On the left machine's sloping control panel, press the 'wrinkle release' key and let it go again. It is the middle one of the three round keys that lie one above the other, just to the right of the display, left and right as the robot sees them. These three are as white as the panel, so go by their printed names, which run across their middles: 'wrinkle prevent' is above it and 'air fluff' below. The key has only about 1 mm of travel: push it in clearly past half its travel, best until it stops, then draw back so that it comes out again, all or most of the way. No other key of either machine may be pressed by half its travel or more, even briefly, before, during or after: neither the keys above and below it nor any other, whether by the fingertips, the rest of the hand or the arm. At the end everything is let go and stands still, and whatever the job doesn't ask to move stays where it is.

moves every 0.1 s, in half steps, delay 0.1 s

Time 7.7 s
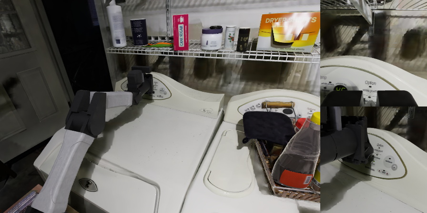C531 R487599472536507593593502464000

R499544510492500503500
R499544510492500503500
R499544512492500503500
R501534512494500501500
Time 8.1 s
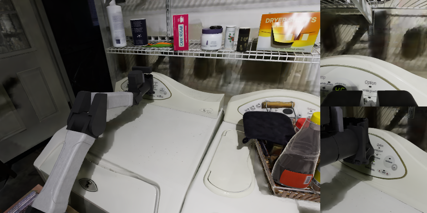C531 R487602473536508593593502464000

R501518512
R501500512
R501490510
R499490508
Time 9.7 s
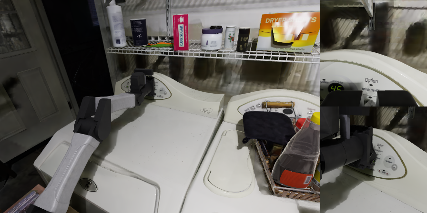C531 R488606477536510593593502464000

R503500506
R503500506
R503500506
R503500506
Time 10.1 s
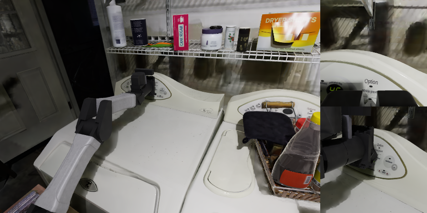C531 R488606478536511593593502464000

R500500500500500500500
hold
R500500498
R498500496
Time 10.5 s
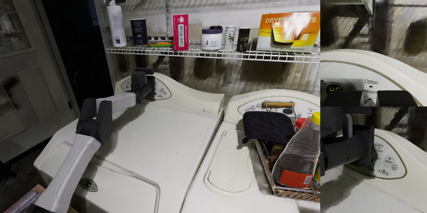C531 R488606478536512593593502464000

R498498496
R497498494
R497498492
R497498490
R497498490
R495496487496500502500
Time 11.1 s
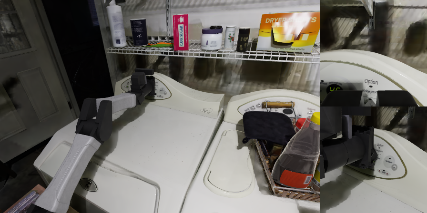C531 R488606478536510593593502464000

R494494483494500501500
R493490477492500503500
R489484473490500503500
R488470466490500503500
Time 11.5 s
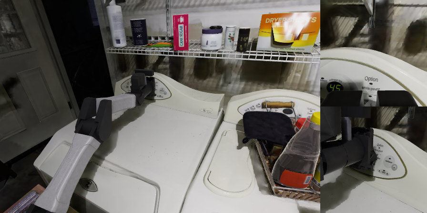C531 R488609477536513592593502464000

R487448460492500503500
R482434450492500503526
R479412441496500502526
R477402437500500500540
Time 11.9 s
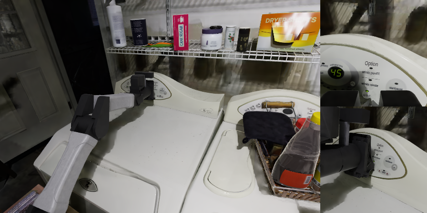C531 R486612472535523591593501464015

R479400439502500498526
R480412447504500498518
R485430458
R486446462502500498522
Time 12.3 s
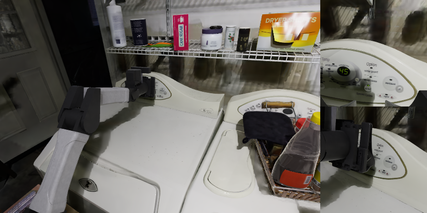C531 R483605464535525590593501464051

R486452464502500498522
R488450466504500498513
R488442466
R488434468508500497500
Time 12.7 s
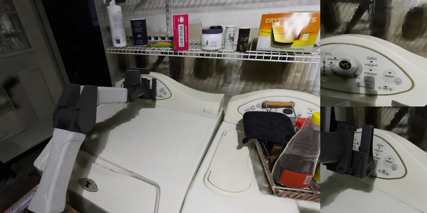C531 R482607460535529589593501463075

R487430470508500497500
R489430473508500497500
R493432477510500497500
R492440481508500497500
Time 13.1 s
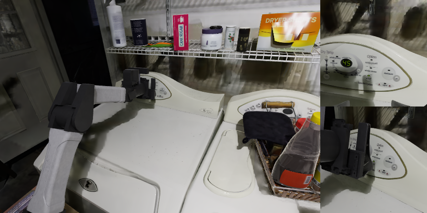C531 R481604458535529589593501463075

R494446483508500497500
R494448485508500497500
R494448485508500497500
R494446485508500497500
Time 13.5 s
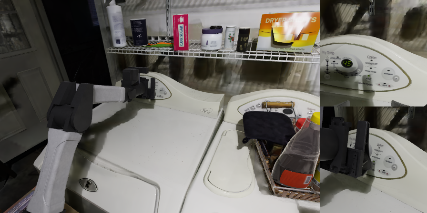C531 R481604457535530589593501463075

R495446489508500497500
R499450494508500497500
R498470498506500499500
R500492500
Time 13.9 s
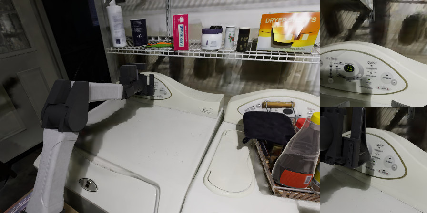C531 R480596456535525590593501464075

R500510502
R500514502
R500514502
R500510502
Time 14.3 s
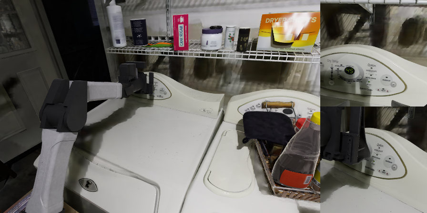C531 R480596456535525590593501464075

R500508502
R502508502
R502506502
R502506502
R502506502
R502506502
R502506502
R502506502
R500506502
R500506502
R500508502
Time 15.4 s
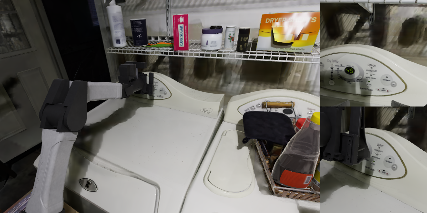C531 R480596456535525590593502463075

R500508502
R500508502
R500508502
R500508502
R500506502
R500504500
hold
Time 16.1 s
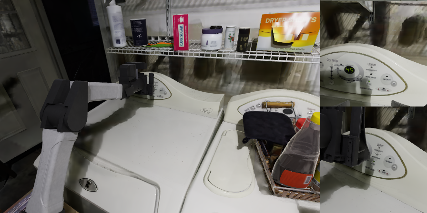C531 R480597456535526590593502463075

hold
hold
hold
hold
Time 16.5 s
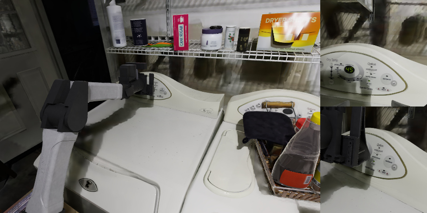C531 R480597456535526590593502463075

done
